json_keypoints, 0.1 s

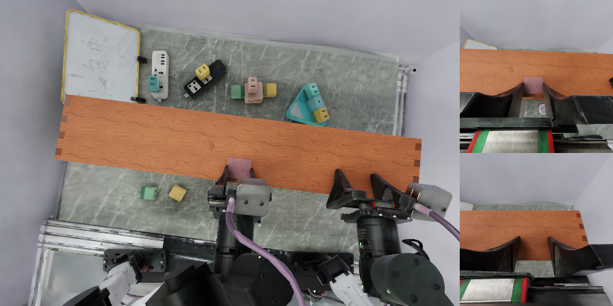R 292 -237 387, 94 -9 -34, -9 -100 0, 66. L 295 -13 388, 94 -7 -34, -7 -100 1, 44. Camera 298 8 853, 7 -1 -100, 2 -100 1
{"right": {"points": [179.4, -226.2, 428.1, 295.7, -193.8, 387.1, 287.8, -279.4, 387.2]}, "left": {"points": [182.2, -4.0, 428.4, 292.3, -44.6, 387.8, 297.1, 19.2, 387.5]}}

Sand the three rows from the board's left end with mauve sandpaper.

{"right": {"points": [174.8, -228.1, 410.8, 285.8, -197.0, 356.3, 278.9, -283.0, 361.9]}, "left": {"points": [179.2, -10.3, 409.0, 284.9, -42.0, 356.1, 290.7, 6.1, 361.2]}}
